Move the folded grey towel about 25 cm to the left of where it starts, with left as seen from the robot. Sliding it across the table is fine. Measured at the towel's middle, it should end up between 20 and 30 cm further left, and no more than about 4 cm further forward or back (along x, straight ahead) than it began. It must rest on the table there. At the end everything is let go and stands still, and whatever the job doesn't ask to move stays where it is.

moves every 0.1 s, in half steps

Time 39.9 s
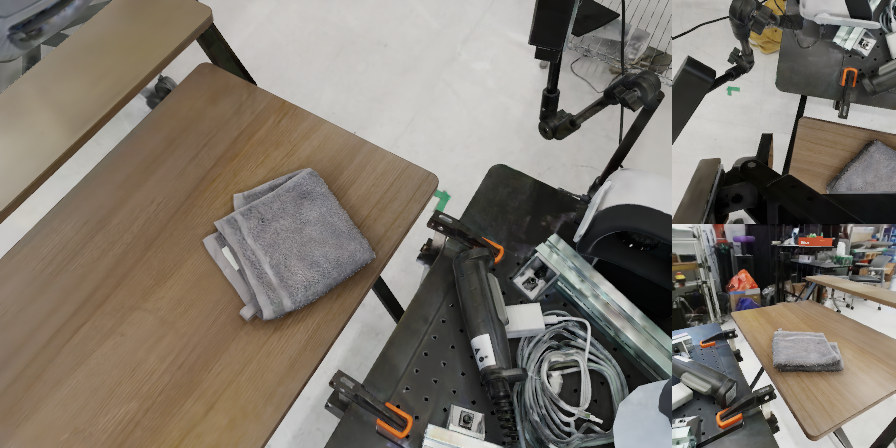C559 R552611372515599508462513408089e620526277

R488510505500510500500
R477520507502522501500
R460532513502536504500
R445542519502546504500
R437550521501552505500
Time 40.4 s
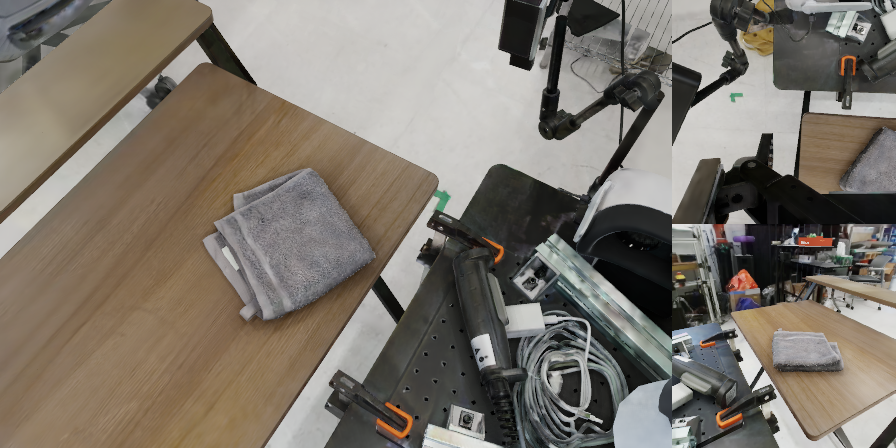C559 R548614373515599507451514414089e617524279

R436552525502556504500
R437552528502558504500
R438550531502558504500
R438550531501558505500
R438552531501560505500
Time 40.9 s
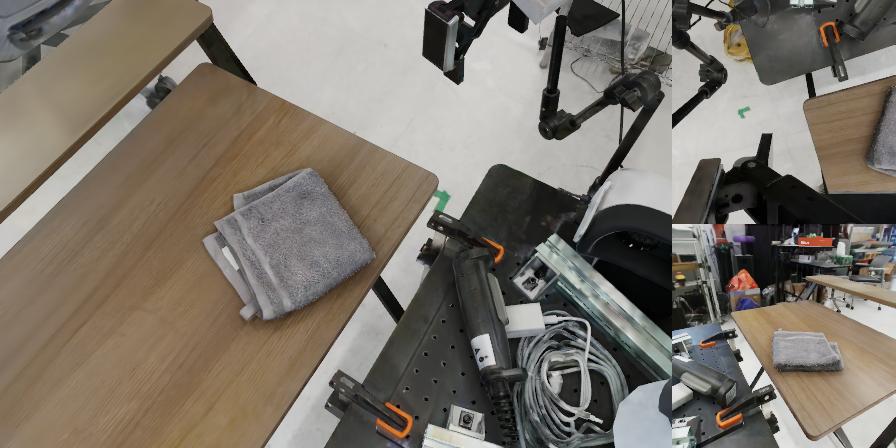C559 R537625376514599503422513438089e604521289

R440554530502560504500
R442554528502560504500
R440556527504558505500
R440556527503558506500
R443556526501558505500
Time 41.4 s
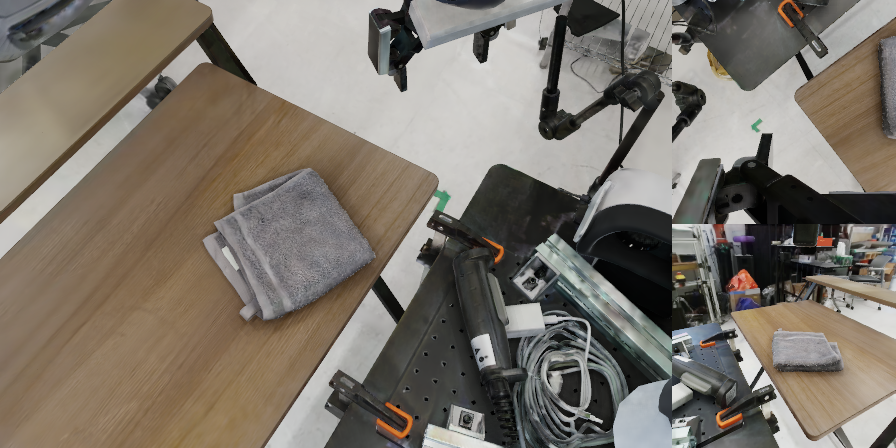C559 R527636379512599501406512469089e593520298

R443558526501558505500
R444558527501558505500
R443560526501560505500
R444562525501560505500
R444562525501558505500
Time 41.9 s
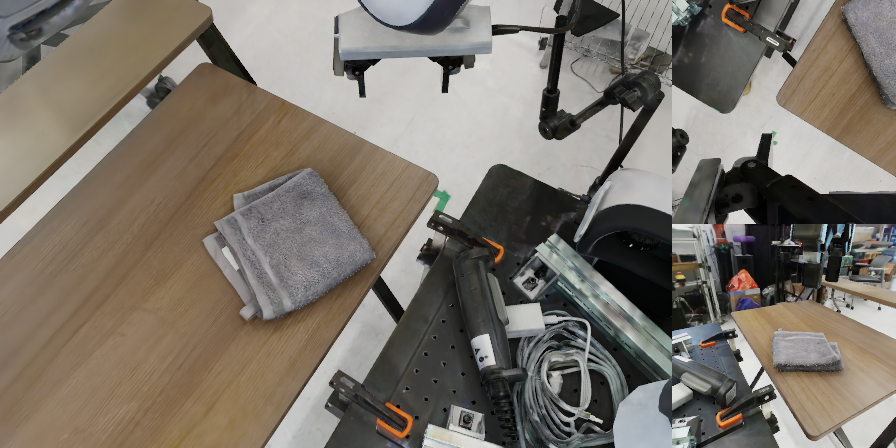C559 R518647382509600499401509504089e583522307

R446564524501558505500
R446564524501558505500
R447566522501558505500
R446566521503560506500
R447568520503560506500
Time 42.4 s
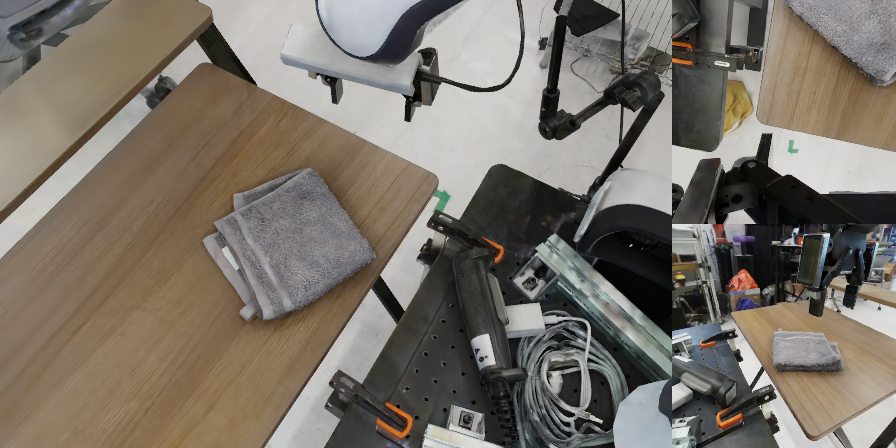C559 R510659385506600499408506539089e574526316

R446568517501558505500
R446568517501558505500
R447566515501556505500
R460550513501542505500
R465544512500538504500
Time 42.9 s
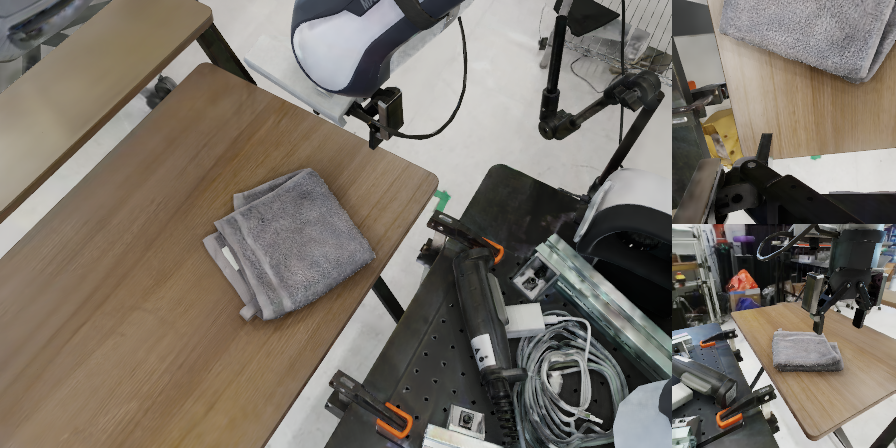C559 R503670387503600499424503565089e566531323

R471536513501534503500
R473532514502532504500
R474530513502528504500
R481522509501522503500
R484520507501518503500
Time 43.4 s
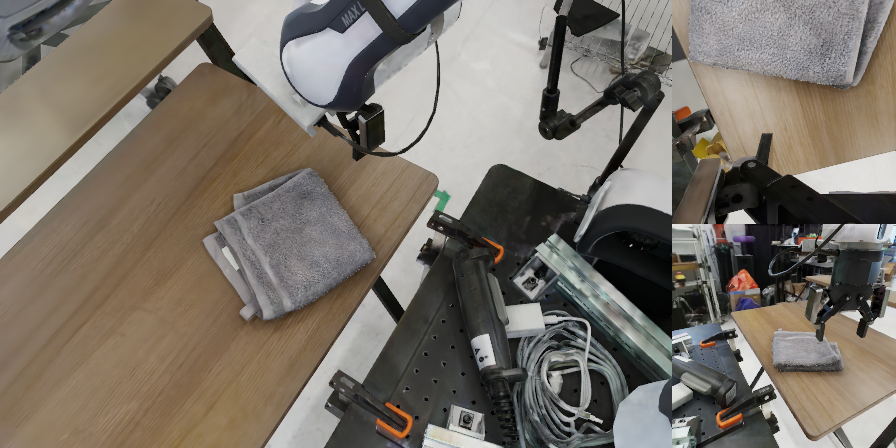C559 R499676388501600499435501576089e562534326

R484518507501518503500
R484518507501518503500
R484518507501518503500
R483520509502518501500
R486516508502516501500
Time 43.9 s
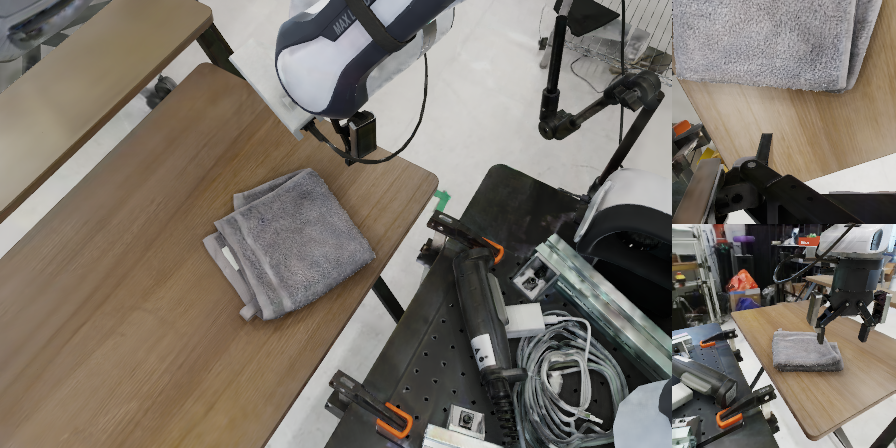C559 R498679389501600500442501581089e559536327

R489510507502512501500
R492506505501508503500
R492502505499506502500
R495502504
R495502504
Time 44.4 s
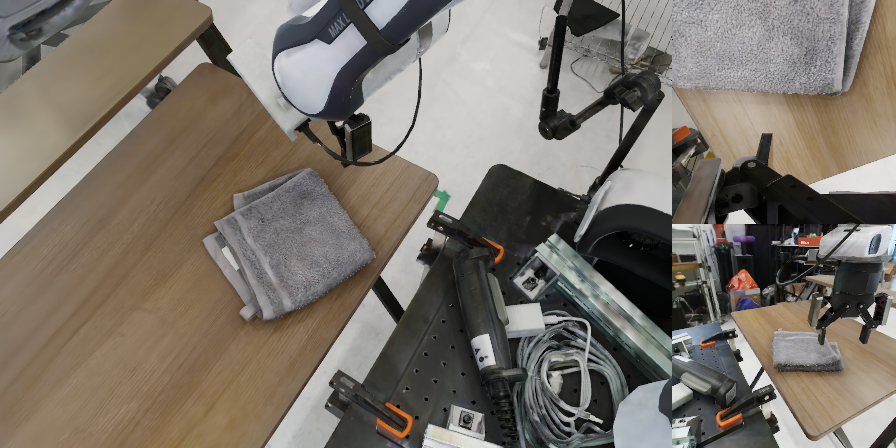C559 R497679389500600500444500583089e559536328

R496502502
hold
hold
hold
hold
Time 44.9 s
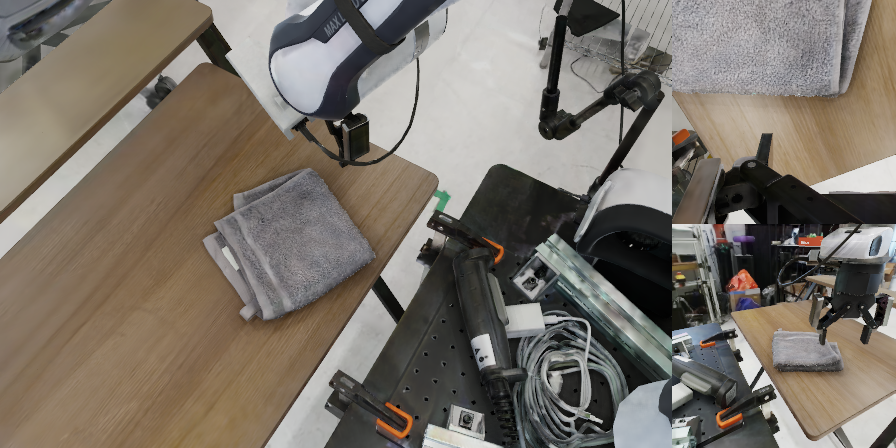C559 R496680390500600499445500583089e558537328

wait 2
R511524497500502500500
R518548492
R527574490500504500500
R530592488502504501500
R525576489
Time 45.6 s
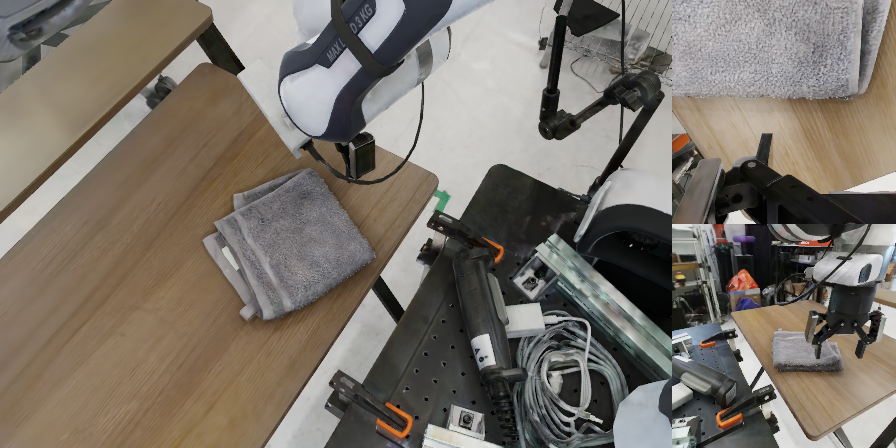C559 R499688389500600499447501585089e555540330

R517566491
R509558496
R504546498
R501540498
R498528499
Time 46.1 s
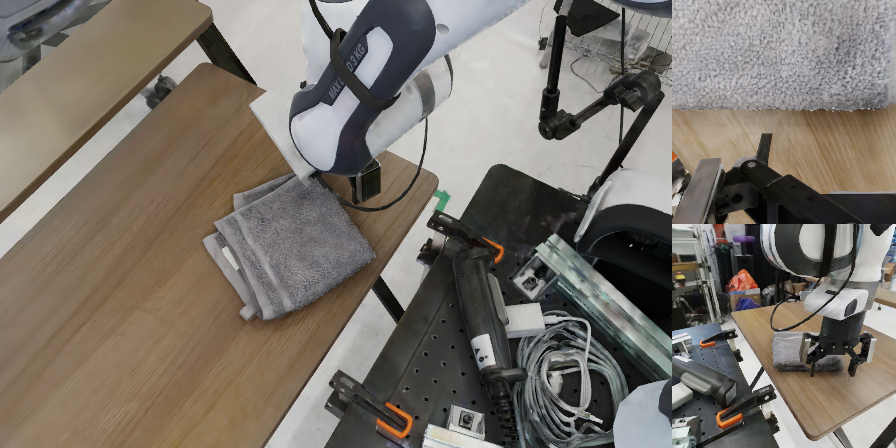C559 R501700388501600500448501585089e550546334

R494520499
R487510495
R483504490
R469502477
R459500467
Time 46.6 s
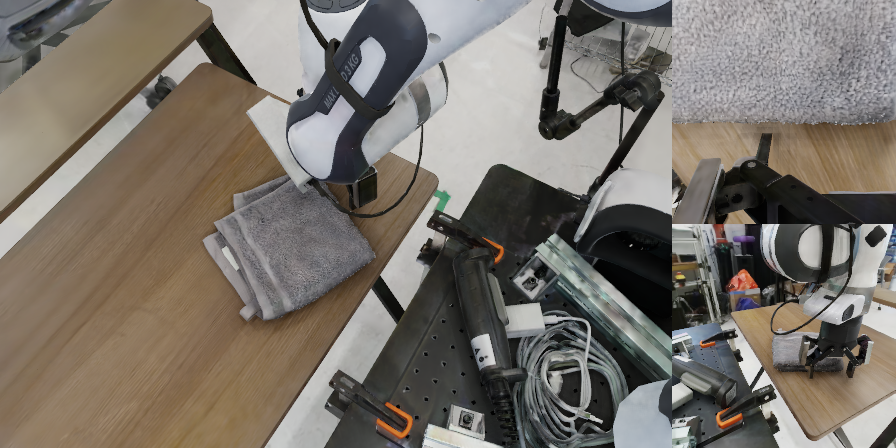C559 R500702387501600500447501585089e549547334

R446502450
R435502436
R452502448
R449502444
R450502443
